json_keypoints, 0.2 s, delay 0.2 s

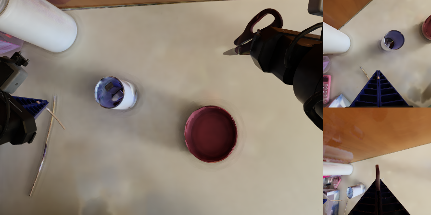R 464 -200 236, 58 44 -69, -3 -83 -56, 6. L 360 192 195, 32 -24 -92, -63 -78 -1, 2. Camera 303 -200 861, 7 24 -97, 2 -97 -24
{"right": {"points": [395.1, -253.0, 318.9, 464.6, -189.1, 243.7, 463.8, -210.5, 229.2]}, "left": {"points": [322.4, 221.1, 305.1, 353.4, 183.4, 194.9, 367.5, 200.8, 195.2]}}

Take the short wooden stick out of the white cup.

{"right": {"points": [395.1, -253.0, 319.0, 464.6, -191.6, 242.0, 463.9, -208.2, 230.8]}, "left": {"points": [309.4, 220.0, 274.7, 328.4, 197.8, 157.9, 337.0, 215.9, 157.6]}}
